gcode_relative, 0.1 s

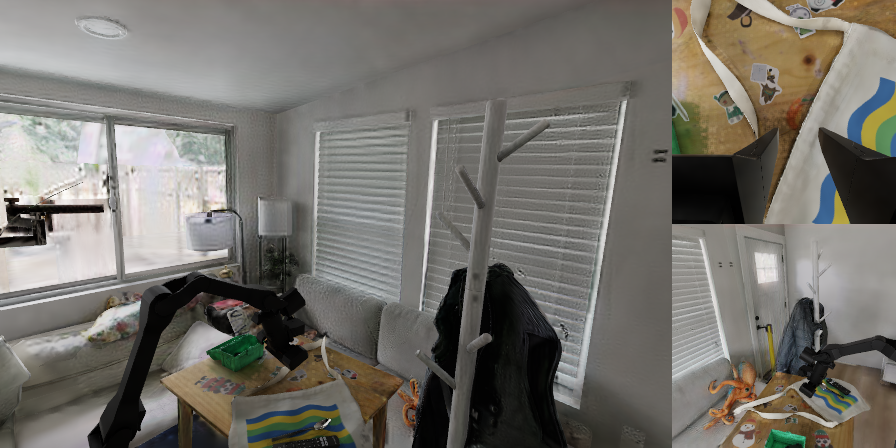R 442 -15 97, 36 2 -93, -5 -100 -4, 36. Camera -108 -745 653, 70 70 -15, 71 -70 4

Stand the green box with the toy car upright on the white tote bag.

G91 G1 X-0.4 Y39.1 Z-1.6 A-0.4 B2.2 C3.3 S35.9
